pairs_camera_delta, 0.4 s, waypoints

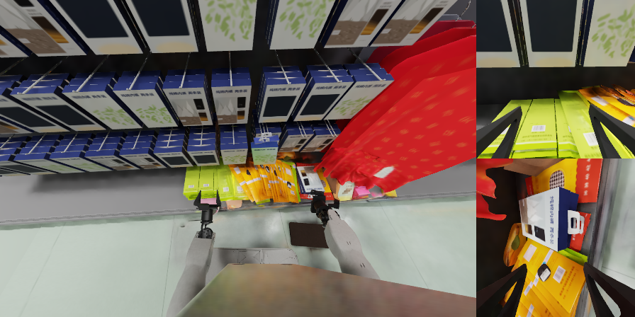R 453 232 906, 13 -22 97, 8 97 21, 79. L -160 184 820, -1 -91 41, 100 -1 0, 89. Base. Camera 1038, 0 -54 -84

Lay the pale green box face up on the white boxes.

R: position x=-15 y=+22 z=-44 rotation rx=+1.9 ry=-1.7 rz=-13.4 grip=-9 | L: position x=+0 y=+0 z=+0 rotation rx=+0.1 ry=+0.0 rz=-0.1 | base forward=+0 left=+0 turn_left=+0.0
